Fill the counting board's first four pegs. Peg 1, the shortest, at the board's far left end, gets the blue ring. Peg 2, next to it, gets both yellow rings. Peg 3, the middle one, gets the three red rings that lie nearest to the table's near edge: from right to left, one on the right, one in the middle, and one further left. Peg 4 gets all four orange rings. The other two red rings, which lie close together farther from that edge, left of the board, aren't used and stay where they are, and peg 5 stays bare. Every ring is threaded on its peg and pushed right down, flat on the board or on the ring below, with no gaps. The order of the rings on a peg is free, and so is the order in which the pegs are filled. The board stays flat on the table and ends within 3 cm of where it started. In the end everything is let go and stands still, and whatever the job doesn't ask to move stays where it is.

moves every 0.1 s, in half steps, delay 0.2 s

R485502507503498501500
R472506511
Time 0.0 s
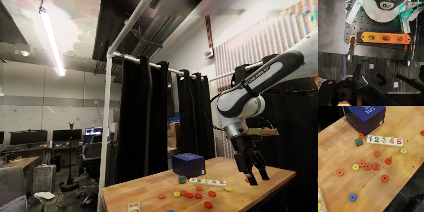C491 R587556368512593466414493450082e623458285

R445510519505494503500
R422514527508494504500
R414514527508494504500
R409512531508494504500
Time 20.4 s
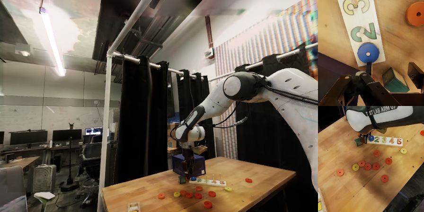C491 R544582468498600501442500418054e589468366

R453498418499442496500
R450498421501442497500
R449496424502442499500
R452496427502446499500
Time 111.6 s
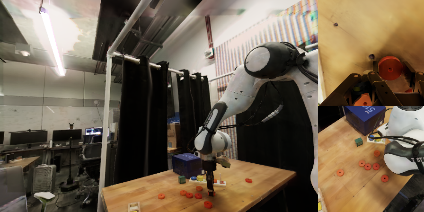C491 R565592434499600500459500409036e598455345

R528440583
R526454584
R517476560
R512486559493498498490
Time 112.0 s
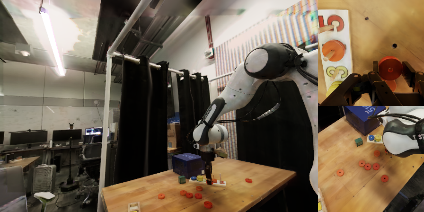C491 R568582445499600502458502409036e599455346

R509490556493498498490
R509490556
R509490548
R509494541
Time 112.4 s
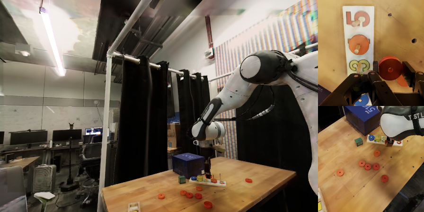C491 R571579454500600502459502409036e598457351

R506498534
R505502528
R503502524
R502502520
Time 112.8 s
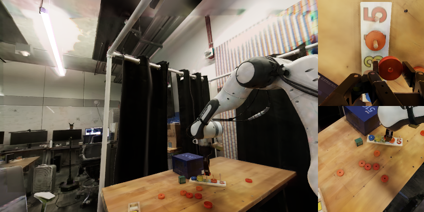C491 R572578461500600502459502409036e598460356

R502500514
R501504510
R500508506
R499510504
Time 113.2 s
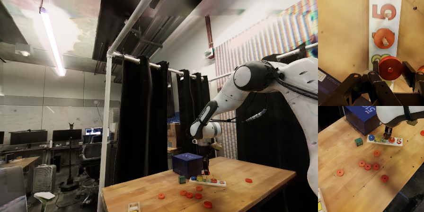C491 R572579465500600502459501409036e597461359

R499508503
hold
hold
R499496496
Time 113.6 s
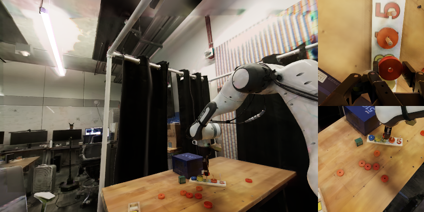C491 R572581466500600501459501409036e597462361

R501496496
R501496496
R499498496
hold
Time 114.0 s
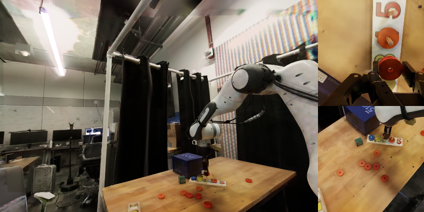C491 R572580466501600500459500409036e597463361

hold
hold
hold
R496506501
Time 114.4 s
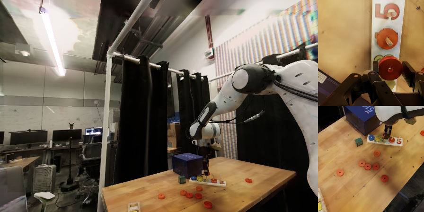C491 R573580466501600499459500409036e597463361

R495510506
R495510506
R495508506
R495506506
R495502504
R497500503
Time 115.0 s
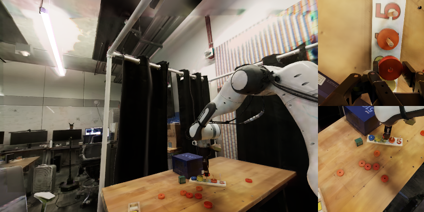C491 R573582466501600499459499409036e597463362

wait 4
R498504501
R499506503
R500512500
R500514500
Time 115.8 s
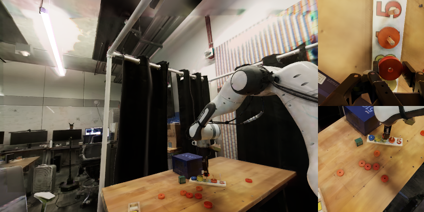C491 R572582467500600499459499409036e596464362

R499522498
R501526496
R501522496
R500522494
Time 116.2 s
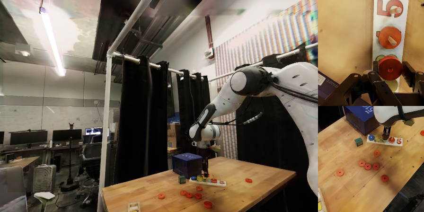C491 R572583467500600499459499409036e596464363

R502522493
R502520493
R502522493
R502522493
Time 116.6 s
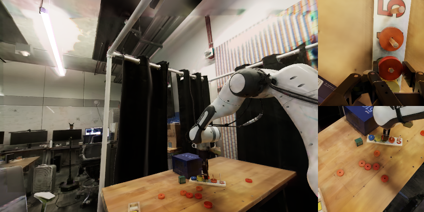C491 R572586467500600499459499409036e596465365

R501522491
R501516491
R501512491
R501506491
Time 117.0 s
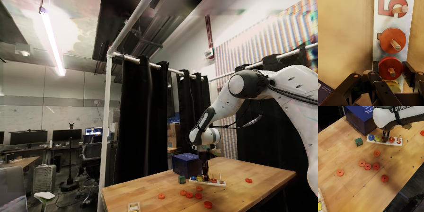C491 R572589467500600499459499409036e596466366

R501504491
R503502491
R503502491
R503502491
R503502491
R503502491
